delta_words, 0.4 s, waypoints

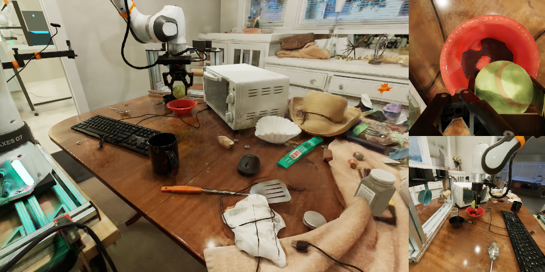R -122 269 927, 0 100 -1, -99 0 10, 60. Camera 366, -1 47 88, 100 2 0

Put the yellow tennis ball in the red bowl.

R right 3 down 33 near 2 tipaway 0 close 40
